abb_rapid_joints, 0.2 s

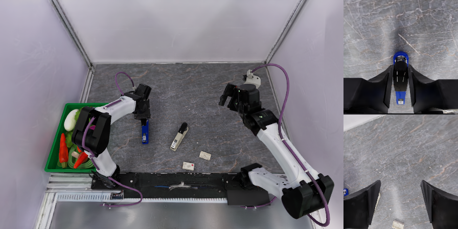R joints 18 59 53 -26 18 25, 315 -232 234, 86 -2 -51, -15 -96 -22, 81. L joints -22 100 61 -32 -10 -26, 328 185 46, 38 3 -92, 9 -100 0, 28. Camera -161 14 954, 48 2 -87, 1 -100 -2
T_ROB_R: MoveAbsJ [18.4,59.4,52.9,-26.4,17.6,25.1], vmax, fine, tool0;
T_ROB_R: g_MoveTo 80.8;
T_ROB_L: MoveAbsJ [-21.8,99.9,61.5,-32.1,-9.8,-25.8], vmax, fine, tool0;
T_ROB_L: g_MoveTo 27.6;

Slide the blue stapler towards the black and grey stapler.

T_ROB_L: MoveAbsJ [-21.8,100.0,61.9,-32.4,-9.8,-25.8], vmax, fine, tool0;
T_ROB_L: g_MoveTo 40.6;
